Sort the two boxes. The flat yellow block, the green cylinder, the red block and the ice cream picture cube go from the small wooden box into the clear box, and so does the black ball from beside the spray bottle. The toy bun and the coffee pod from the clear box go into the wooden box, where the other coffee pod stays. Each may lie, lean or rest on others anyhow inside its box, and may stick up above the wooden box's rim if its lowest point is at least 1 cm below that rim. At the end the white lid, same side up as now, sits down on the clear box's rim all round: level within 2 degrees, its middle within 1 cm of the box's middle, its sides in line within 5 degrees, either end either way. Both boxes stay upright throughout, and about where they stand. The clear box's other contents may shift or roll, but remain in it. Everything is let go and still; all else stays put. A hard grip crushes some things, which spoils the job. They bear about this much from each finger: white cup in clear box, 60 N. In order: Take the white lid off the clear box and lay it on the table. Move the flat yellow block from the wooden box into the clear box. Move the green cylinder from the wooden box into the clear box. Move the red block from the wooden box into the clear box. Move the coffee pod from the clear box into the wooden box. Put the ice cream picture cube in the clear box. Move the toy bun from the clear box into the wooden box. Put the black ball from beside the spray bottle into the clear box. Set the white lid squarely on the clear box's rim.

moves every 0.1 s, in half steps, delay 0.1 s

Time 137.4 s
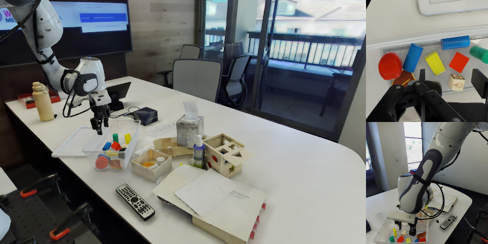C526 R402627489494599511515490598064e387483401

R438490476490502496500
R424490480490502496500
R438488480490504496500
R432488482490502496500
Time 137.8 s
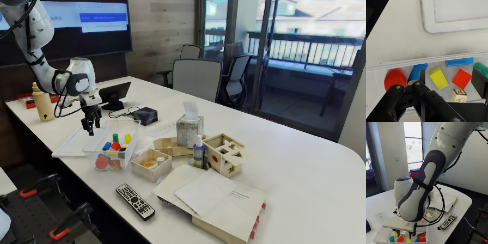C526 R393628488494599509513491599064e383482401

R428490484492502496500
R420490486492502494500
R440490486492502494500
R436494488492502494500
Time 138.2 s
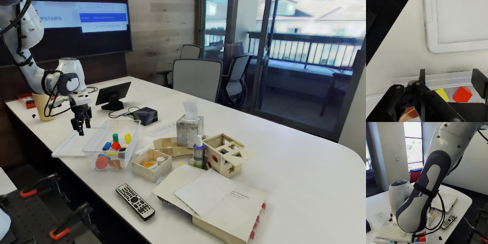C526 R382628488495600508510493599064e378482401

R432500492490502496500
R424504496490500494500
R442504500492502494500
R444524504492502494500
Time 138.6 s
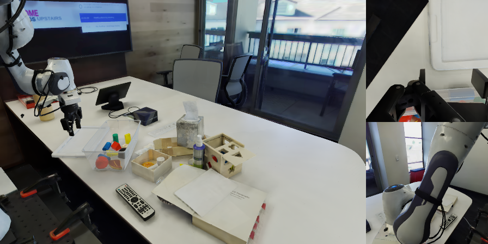C526 R370628487495600506507494600064e372483401

R448544504492500494500
R446560506490500492500
R460552506492500494500
R470556506492502494500
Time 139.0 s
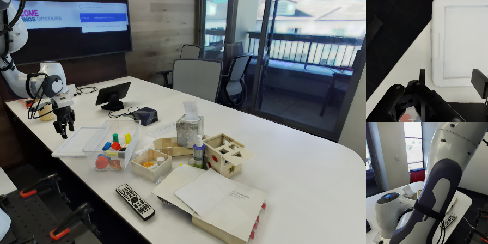C526 R360633488496600504504496600064e367487403

R482556506494502494500
R490554504494502494500
R490550504494502494500
R490544506496502494500
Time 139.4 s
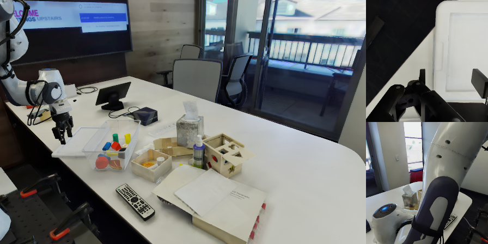C526 R357641488497600502502499600064e365493406

R490532506496502496500
R492524504
R494520502
R494518500
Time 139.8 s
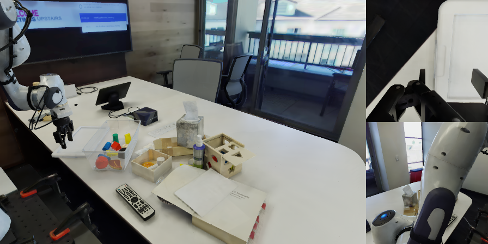C526 R356646488498600500501500600064e364497408

R496520498
R496520498
R496518500
R494514502
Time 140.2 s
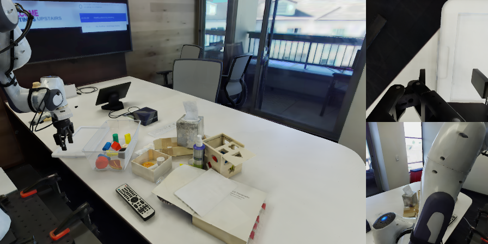C526 R357648487498600499501501600064e364498409

R494508506
R494504506
R494502506
R494502506
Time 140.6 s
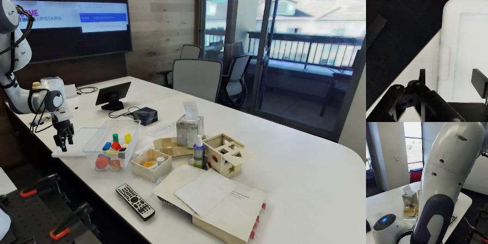C526 R357650487498600499501501600064e364499410

R494502506
R496502504
R496502502
hold
hold
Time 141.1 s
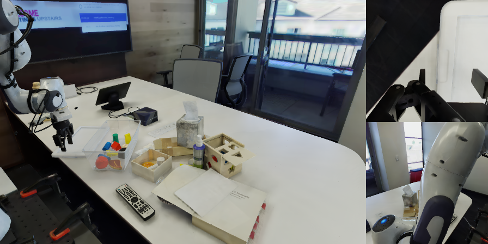C526 R355650487498600499502501600064e363500410

R506500502
R508500502
R506500500
R504500500
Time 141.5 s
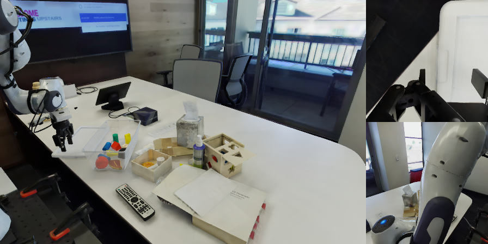C526 R356650487499600500503501600064e363500410

hold
hold
hold
R500516502500500500484
R502528504500500500484
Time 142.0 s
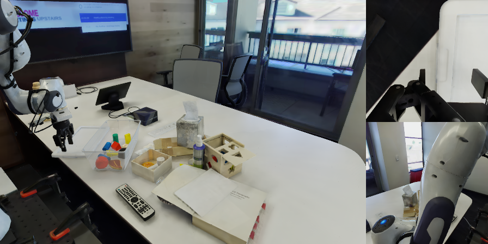C526 R356650487499600500502500600063e362500410

R502538506500500500488
R502534506
R500532506
R500526504
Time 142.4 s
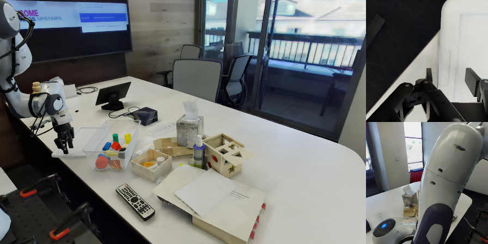C526 R356654487500600499502501600049e362503411

R500522504
R500516504
R498516504
R498516502
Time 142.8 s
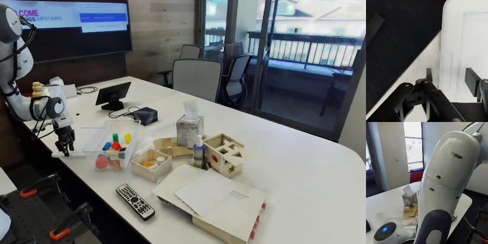C526 R356658487500600499502501600049e362506412

R498518502
R498514500
R498508502
R498504502
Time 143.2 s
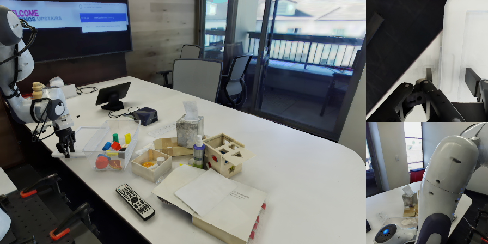C526 R357660487500600499502501600049e362508412

R496500502
R496500502
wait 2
R498500500500502502460
R498500500500502502460
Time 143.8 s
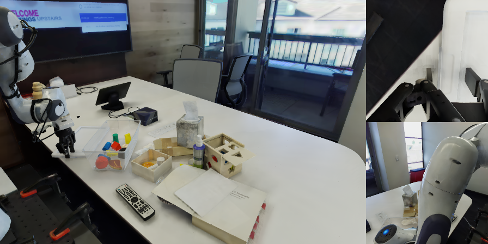C526 R357660487500600500502500600047e362508412

R498500500500502502460
R498500500500500502466
R498500500500500502474
R498500500500500502474
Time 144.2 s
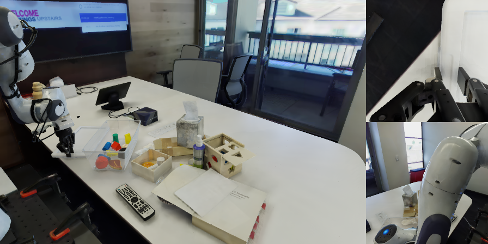C526 R357660487500600500502500600027e362508412

R498500500500500502474
hold
hold
hold
